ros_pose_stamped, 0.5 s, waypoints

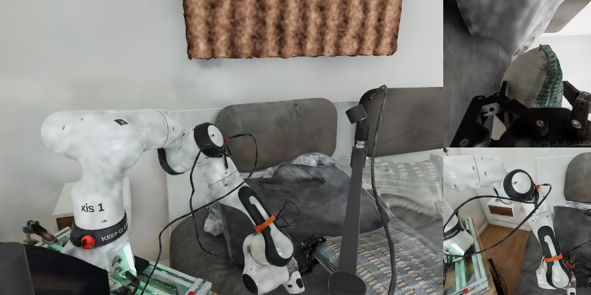R 579 -436 97, 88 -47 -6, 3 -6 100, 88. Camera -457 -546 830, 84 43 -33, 45 -89 0
pose: {position: {x: 0.5792, y: -0.4359, z: 0.0969}, orientation: {x: 0.632, y: 0.359, z: 0.364, w: 0.582}}
gripper: {position: 0.0884}

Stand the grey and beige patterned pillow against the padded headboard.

pose: {position: {x: 0.5792, y: -0.4368, z: 0.0959}, orientation: {x: 0.630, y: 0.360, z: 0.363, w: 0.585}}
gripper: {position: 0.0482}
